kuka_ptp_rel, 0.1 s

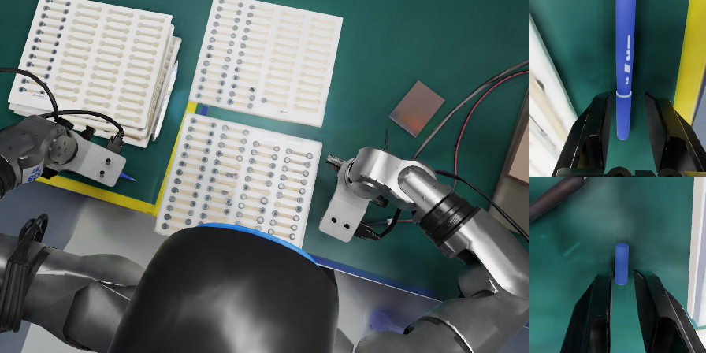R joints -62 -50 66 -7 -28 -24 76, 227 -102 10, -1 0 -100, 15 99 -1, 15. L joints -24 109 -60 -12 -4 3 -37, 147 341 4, 0 11 -99, -99 11 1, 23. Camera 100 5 688, 16 5 -99, 28 -96 0

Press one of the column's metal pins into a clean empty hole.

R: PTP_REL {A1 -0.16, A2 -0.18, A3 -0.34, A4 -4.41, A5 0.57, A6 2.90, A7 2.12}
R: GRIP(14.2)
L: PTP_REL {A1 -0.83, A2 2.48, A3 0.44, A4 -0.59, A5 -1.48, A6 -1.67, A7 -1.17}
L: GRIP(23.6)
